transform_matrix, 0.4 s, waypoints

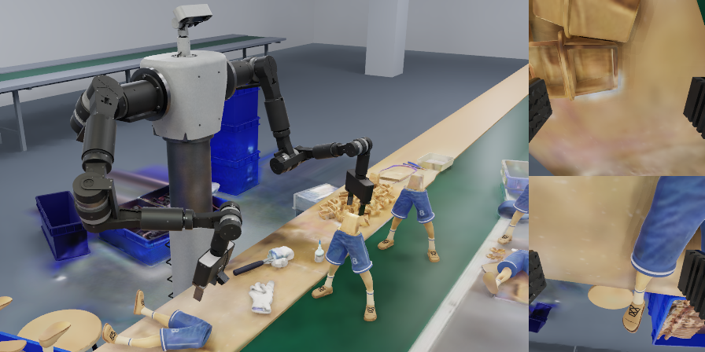R 389 -392 130, -33 0 -94, 15 -99 -5, 79. L 459 477 92, -12 7 -99, 83 -53 -14, 80. Camera 1326 -1485 1000, -52 78 -34, 83 56 0
right matrix: 0.931 0.148 -0.334 0.389 0.155 -0.988 -0.005 -0.392 -0.331 -0.047 -0.942 0.130; gripper: 0.079
left matrix: 0.538 0.834 -0.122 0.459 0.843 -0.533 0.074 0.477 -0.003 -0.143 -0.990 0.092; gripper: 0.080

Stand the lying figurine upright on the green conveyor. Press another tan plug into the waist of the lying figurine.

right matrix: 0.948 0.042 -0.317 0.373 0.002 -0.992 -0.125 -0.432 -0.319 0.118 -0.940 0.136; gripper: 0.080
